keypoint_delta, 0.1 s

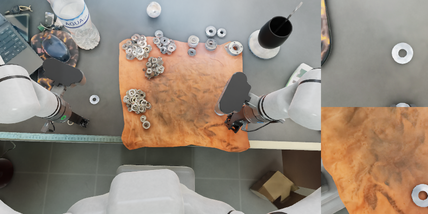R 223 666 112, -10 99 3, 46 2 89, 15. L -234 697 112, 0 100 0, 91 0 -41, 22. Camera 716, 2 98 22, 100 -2 0

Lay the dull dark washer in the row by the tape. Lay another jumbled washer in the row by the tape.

R466496500495500505490500498 L500506498497500502506500498
